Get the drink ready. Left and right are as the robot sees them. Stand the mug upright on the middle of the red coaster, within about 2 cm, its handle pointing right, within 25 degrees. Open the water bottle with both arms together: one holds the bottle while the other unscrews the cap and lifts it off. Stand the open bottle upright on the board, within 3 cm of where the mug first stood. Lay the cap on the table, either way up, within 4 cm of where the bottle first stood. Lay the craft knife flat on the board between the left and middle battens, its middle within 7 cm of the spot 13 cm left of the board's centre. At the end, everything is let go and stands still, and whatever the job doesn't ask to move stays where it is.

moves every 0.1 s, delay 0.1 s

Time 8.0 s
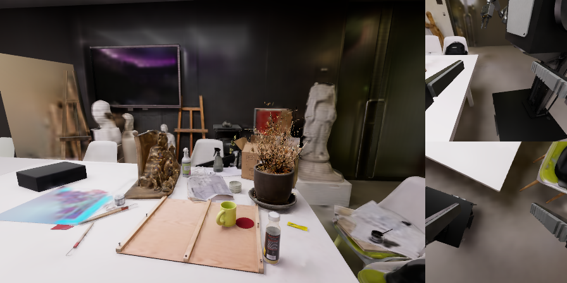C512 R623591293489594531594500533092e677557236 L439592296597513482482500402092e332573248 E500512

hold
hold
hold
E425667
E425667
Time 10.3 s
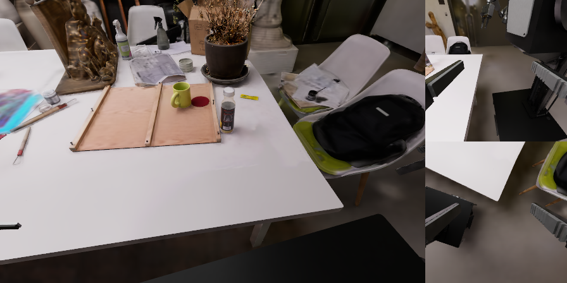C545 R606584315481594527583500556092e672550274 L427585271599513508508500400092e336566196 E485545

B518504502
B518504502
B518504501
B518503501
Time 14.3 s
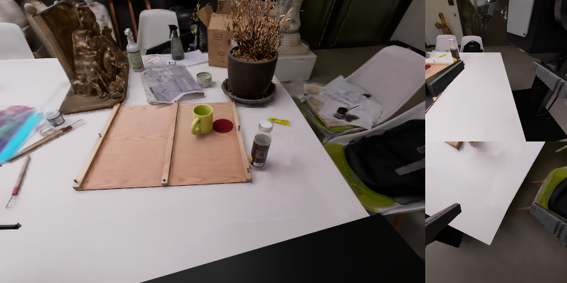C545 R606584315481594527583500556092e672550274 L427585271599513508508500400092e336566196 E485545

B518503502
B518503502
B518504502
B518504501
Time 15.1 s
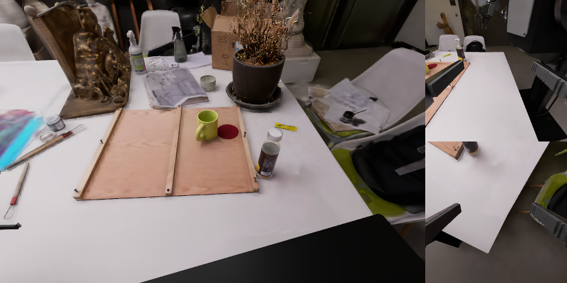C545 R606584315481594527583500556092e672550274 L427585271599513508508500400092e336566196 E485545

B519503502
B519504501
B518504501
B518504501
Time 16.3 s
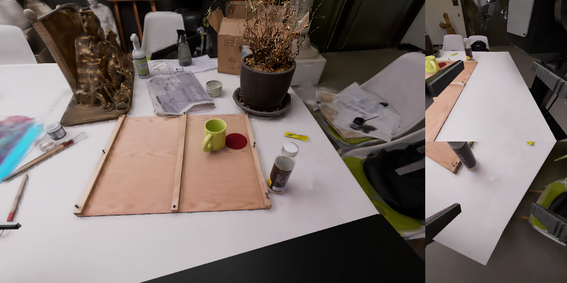C545 R606584315481594527583500556092e672550274 L427585271599513508508500400092e336566196 E485545

B518503502
B518503502
B518503501
B518503501
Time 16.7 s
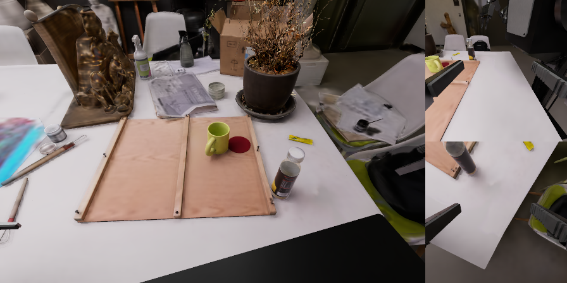C545 R606584315481594527583500556092e672550274 L427585271599513508508500400092e336566196 E485545

B518504501
B518504502
B519504502
B519503502
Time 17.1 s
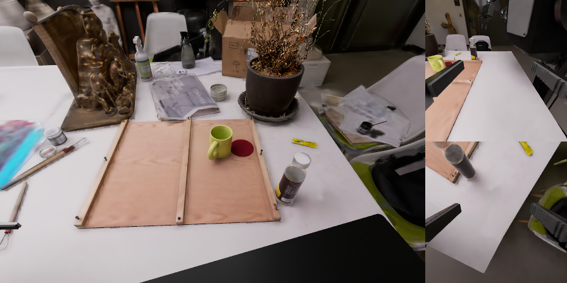C545 R606584315481594527583500556092e672550274 L427585271599513508508500400092e336566196 E485545

B519503502
B519503501
B518503501
B513503501
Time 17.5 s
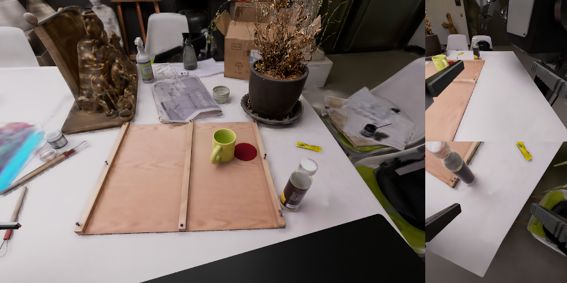C545 R606584315481594527583500556092e672550274 L427585271599513508508500400092e336566196 E485545

B508502501
hold
hold
hold
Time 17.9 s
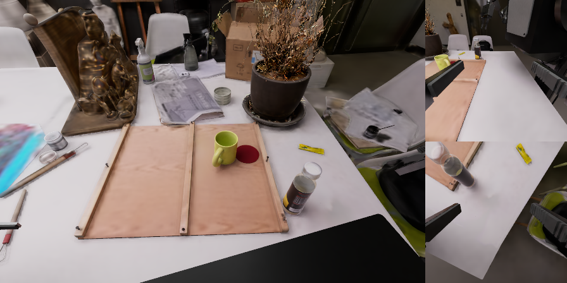C545 R606584315481594527583500556092e672550276 L427585271599513508508500400092e336566196 E485545

hold
R492500505499503499500
R484501510498507498500
R470503518497511498500
R460504525496515497500
R454506528495517497500
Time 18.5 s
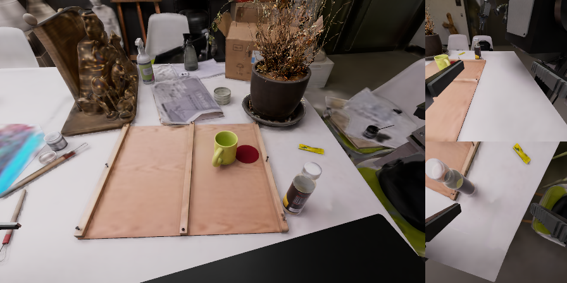C545 R597584321487596526590500543092e665544290 L427585271599513508508500400092e336566196 E485545

R451508529495518497500
R450510530494519498500
R448512530494520498500
R448514530494520499500e442490537
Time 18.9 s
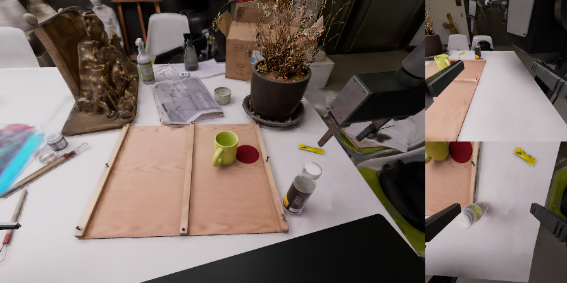C545 R576588335497598520599501514092e643537317 L427585271599513508508500400092e336566196 E485545

R448516530495520499500e444493529
R449517531495520499500
R449518530495519500500
R450520529495520501500
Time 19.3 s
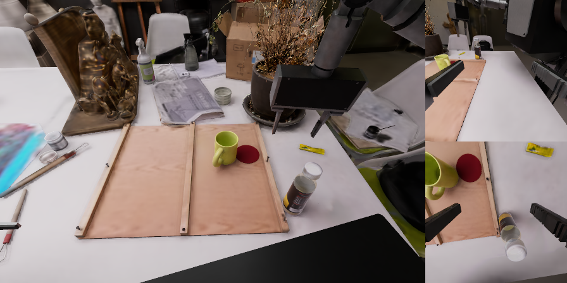C545 R555595348502599512599500483092e619536330 L427585271599513508508500400092e336566196 E485545

R450521529495520501500
R451523528496520501500
R452523527496519502500
R456523525496517502500
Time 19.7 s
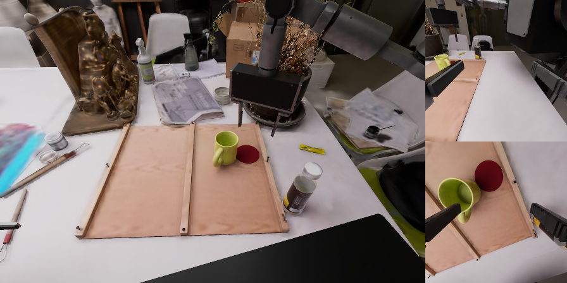C545 R534604361502600504589500454092e596540336 L427585271599513508508500400092e336566196 E485545

R459523523497516501500
R469517516498512501500
R478512511499508501500
R489505506499504501500
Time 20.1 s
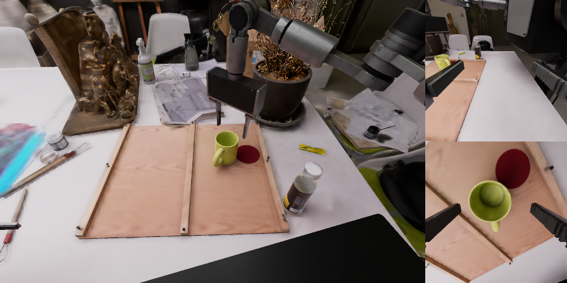C545 R519612370500600500577500436092e578544335 L427585271599513508508500400092e336566196 E485545

R497501501
hold
hold
R499506497500497500500
R499513495501494500500
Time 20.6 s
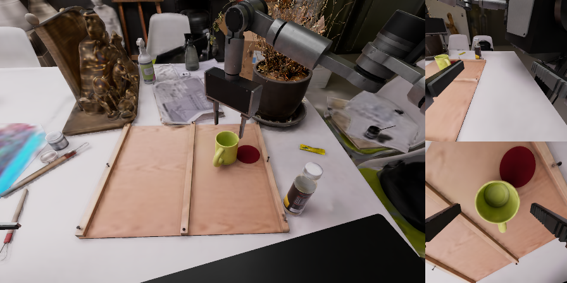C545 R517614371500600500576500435092e575545335 L427585271599513508508500400092e336566196 E485545

R499518496500495500500
R500520498
R500523498
R500525499
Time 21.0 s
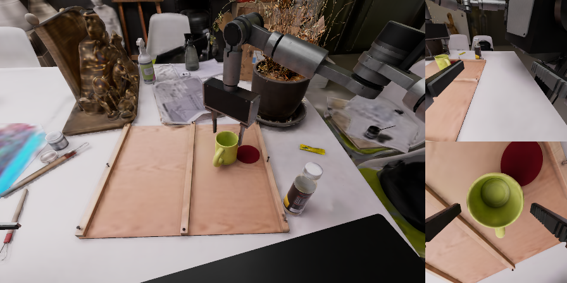C545 R517621370500600499579500439092e577549335 L427585271599513508508500400092e336566196 E485545

R501520500
R501514500
R500507500500500500467
R500502500500499500467
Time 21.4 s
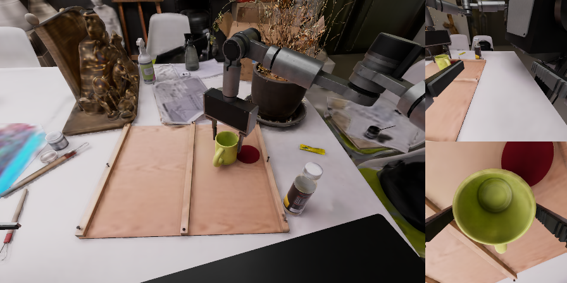C545 R517628369500600499579500439087e578553336 L427585271599513508508500400092e336566196 E485545

R500500500500499500477
R500500500500500499482
R500500500500500499482
R500499500501500500482
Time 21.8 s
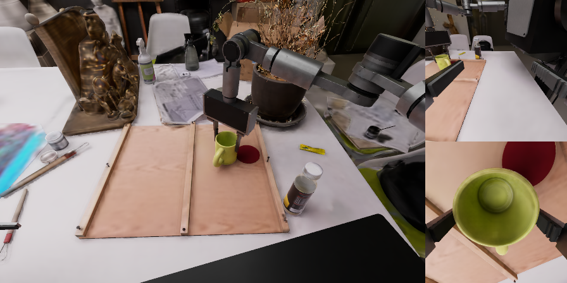C545 R517629370500600499580500439079e577553336 L427585271599513508508500400092e336566196 E485545

R501491500
R500482500
R500478500
R499477500
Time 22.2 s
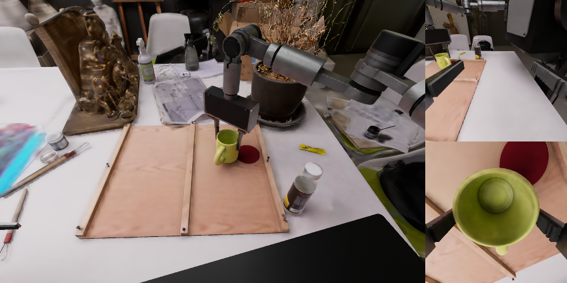C545 R518625370501600500579500439079e578551336 L427585271599513508508500400092e336566196 E485545

R499487500
R499496500
hold
hold
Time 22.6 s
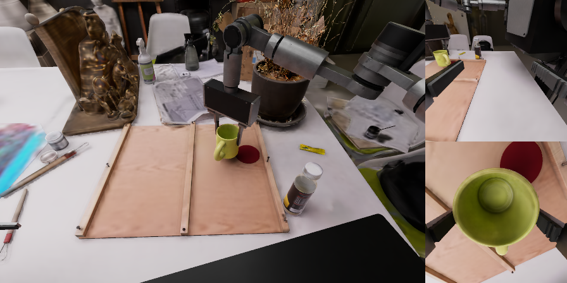C545 R517621370500600500579500439079e577549336 L427585271599513508508500400092e336566197 E485545

R501499500499494500490 L509502504
R503499501499489500490 L518504507500499501500
R507499502500478500490 L535508513500498502500
R510499502500467500490 L549512519500497503500
R511500502500463500490 L557514521500496503500
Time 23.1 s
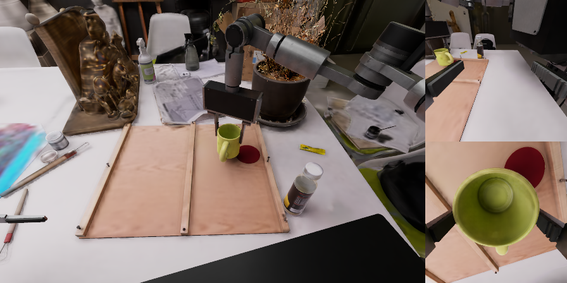C545 R519621370500600499593500463079e578549336 L437588276598515511511500401092e335565203 E485545

R511500502500462500490 L559514522499496503500
R511500502500463501490 L559514521499496503500
R512500503500463500490 L560514521499496502500
R512500503500462500490 L561514521499497502500
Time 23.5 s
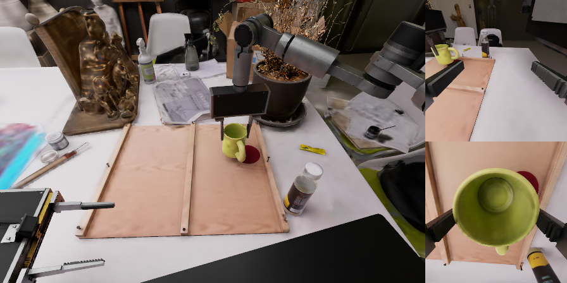C545 R524621371500600499598500521079e584549337 L462594286596520518518500402092e336566225 E485545

R511500502500462500490 L561515520499497503500e525518569
R512500502500462500490 L561515520499496503500
R512499502500462500490 L561515519499496503500
R512499503500463500490 L561514519499496502500
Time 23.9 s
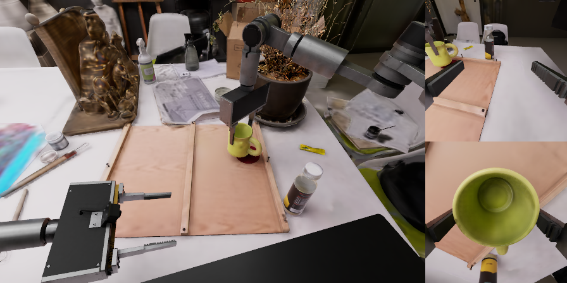C545 R529621371500600499569500572079e588549337 L488600294594524523523501403092e348574252 E485545

R511500503500463500490 L561513520499496502500
R511501502500462500490 L561514519498496502500
R512501502500462500490 L562513519499496503500
R510507502500469500490 L562513519499495503500
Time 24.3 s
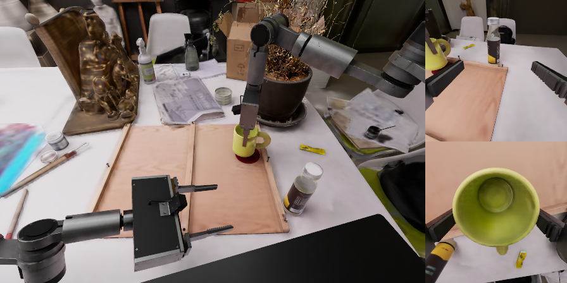C545 R534621372500600499517501598079e593549337 L514607303591528529530501405092e372585273 E485545

R508512502500476500490 L562513519499495503500
R504515501500487500490 L559513517499496502500
R501516500 L557512517499496502500
R500513500 L542509512499497502500
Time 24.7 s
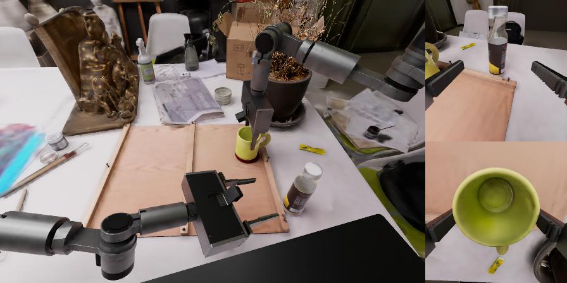C545 R536626372500600499488501599079e595551338 L539613312588532536537501407092e398589284 E485545

R501509500 L527505506
R500503500500500500514 L513502503
R500500500500500500514 L504500500
R500500500500500500509
